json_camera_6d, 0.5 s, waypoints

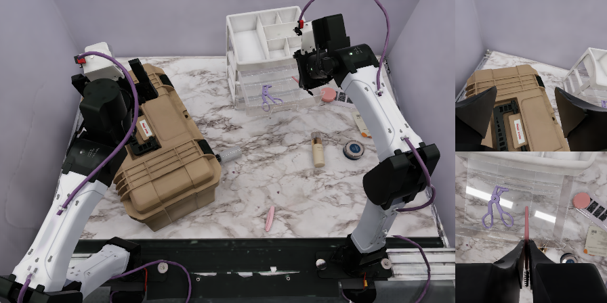R 206 -192 908, -20 -18 96, 93 -33 14, 5. L -231 -164 741, -17 -82 55, 96 -25 -7, 87. Camera 952, 0 -49 -87
{"right": {"position": [0.206, -0.192, 0.908], "rotation": [-0.297, -0.926, -0.232, 0.933, -0.333, 0.137], "gripper": 0.005}, "left": {"position": [-0.231, -0.164, 0.741], "rotation": [-0.198, -0.518, -0.832, 0.965, -0.253, -0.072], "gripper": 0.087}}

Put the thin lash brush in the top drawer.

{"right": {"position": [0.201, -0.217, 0.940], "rotation": [-0.416, -0.854, -0.314, 0.833, -0.496, 0.244], "gripper": 0.000}, "left": {"position": [-0.231, -0.164, 0.741], "rotation": [-0.198, -0.518, -0.832, 0.965, -0.253, -0.072], "gripper": 0.087}}
